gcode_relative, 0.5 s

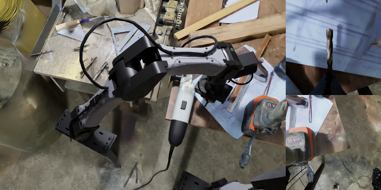R 273 -394 302, 44 2 -90, -1 -100 -2, 94. L 291 -104 44, -4 -12 -99, -15 -98 13, 4. Camera -70 -31 801, 33 17 -93, 46 -89 0

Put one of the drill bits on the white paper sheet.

T2 G91 G1 X0.2 Y-0.3 Z-15.0 A0.0 B-0.1 C0.2 S0.0
